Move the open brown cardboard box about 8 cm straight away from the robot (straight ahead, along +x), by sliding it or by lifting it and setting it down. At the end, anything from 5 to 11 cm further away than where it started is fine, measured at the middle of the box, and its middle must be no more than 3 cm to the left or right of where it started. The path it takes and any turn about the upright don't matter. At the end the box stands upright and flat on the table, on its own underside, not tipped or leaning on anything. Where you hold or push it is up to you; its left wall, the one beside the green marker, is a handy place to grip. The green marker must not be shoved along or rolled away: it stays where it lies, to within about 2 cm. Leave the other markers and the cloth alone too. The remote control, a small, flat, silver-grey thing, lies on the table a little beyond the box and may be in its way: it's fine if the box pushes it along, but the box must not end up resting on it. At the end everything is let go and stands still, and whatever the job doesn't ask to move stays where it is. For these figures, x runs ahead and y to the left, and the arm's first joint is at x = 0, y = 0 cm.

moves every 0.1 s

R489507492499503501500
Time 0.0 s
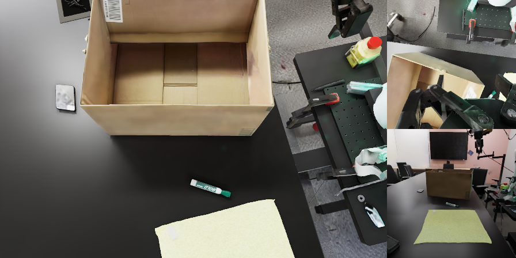C571 R564610344513599510535504407086e672528334

R478513484499505502500
R467520477498508503495
R461524471498509503495
R460525471498509503495
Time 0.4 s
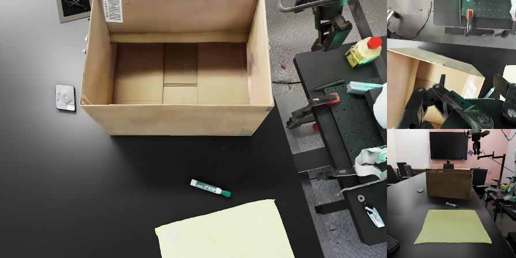C571 R557615338511599508530505405081e667527333

R459525472498510503500
R458524472498510504500
R459522473497510504500
R459524473497511504494
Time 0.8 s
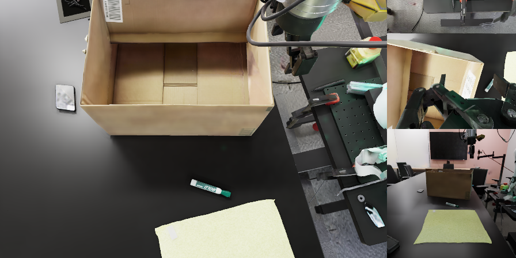C571 R547623331508600506522504403079e657525331

R460525474497511504494
R461526475497510503495
R462529475497510503500
R463529476497510503500
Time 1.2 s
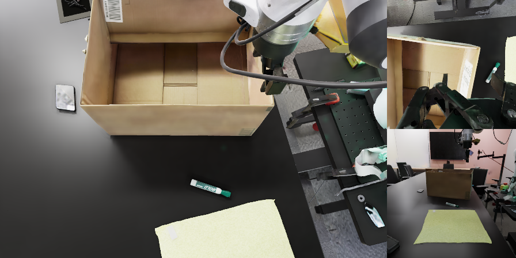C571 R539630326505600504515503401074e649525330

R466527478498510503500
R472522482498508503500
R477518485498507502495
R480515487498506502495
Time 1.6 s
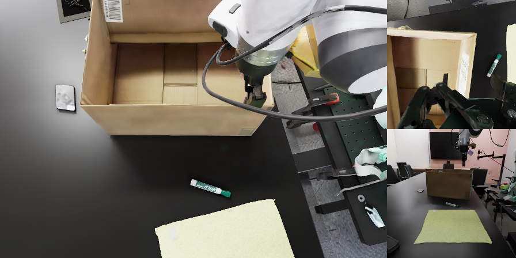C571 R532639321503600503508502400071e640526328

R483512488498506502500
R484510489498505502500
R486509490498504502500
R488507491498504502500
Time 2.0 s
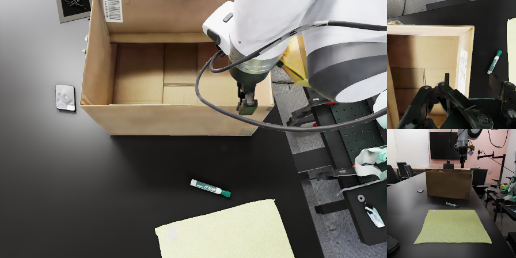C571 R529642319502600502505502400069e636527327

R488507491498504502500
R489507491498504502500
R489507491498504502500
R491505493498503501500
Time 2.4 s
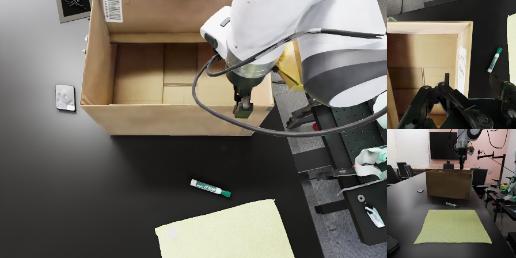C571 R528644318501600502503502400069e634527327

R492503494498503501500
R493501494499502501500
R493499495
R493499495
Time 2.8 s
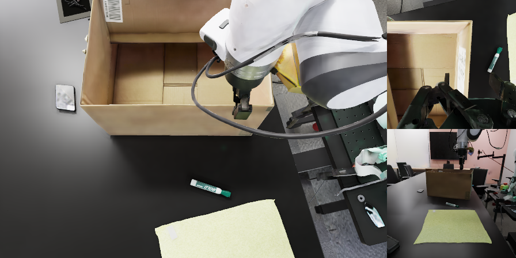C571 R527645318501600501503501400069e634527327

R494499495
R495499495
R496500496
R498500498
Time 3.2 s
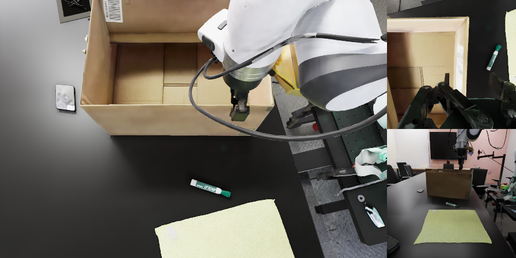C571 R526645317500600501501501400069e633527326

hold
hold
hold
hold
R502510502500500500490
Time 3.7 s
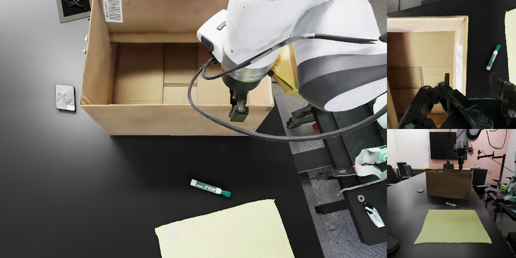C571 R526645316500600501501501400068e632528326

R504520504500500500490
R505533504500499500480
R506542504500499500488
R506538504500498500486
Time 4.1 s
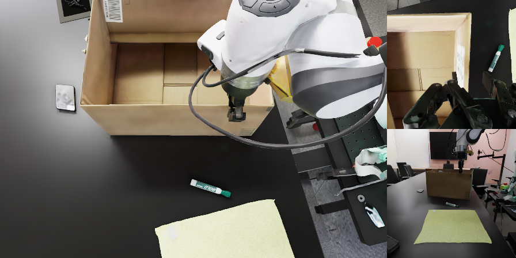C571 R526653316500600501501501400047e629528326

R505530504499498500495
R504517504499498500460
R503507504499498500460
R503501504500498500460
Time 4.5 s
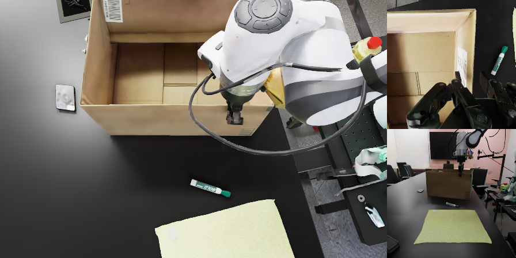C571 R526659316500600501500501400033e626530325

R503499504500497500463
R503499505500497500472
R503499505500497500482
R503499504500498500491
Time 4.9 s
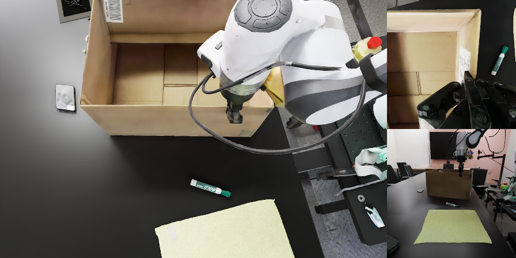C571 R526659317500600500501500400005e626530325

R504499503
R503499503
R503499503
R503499502
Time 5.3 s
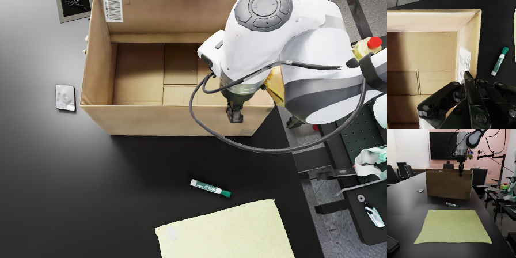C571 R526659317501600500502500400005e626530325

R503499502
R502499501
hold
R494498497
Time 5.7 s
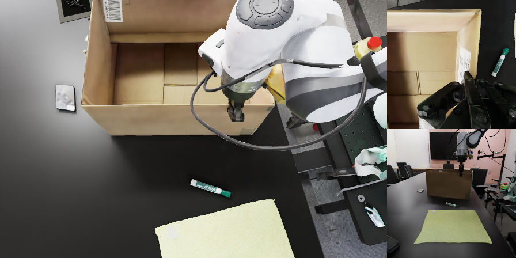C571 R527659318501600500503500400005e626529325

R486498495
R472497492
R460497489
R460498489
R459500487
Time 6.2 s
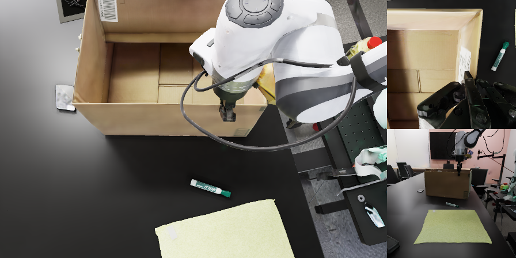C571 R521658317499600501503501400005e623531325

R461501486
R463501485
R466501485
R470501485
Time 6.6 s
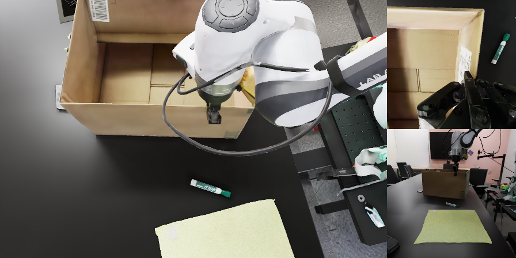C571 R514658316499600501503501400005e617533324

R474501486
R477500487
R479500487
R480500487
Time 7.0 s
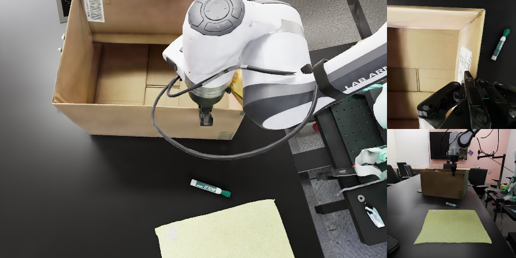C571 R510658315499600501503501400005e614535323

R481500487
R482500488
R485500488
R487500489
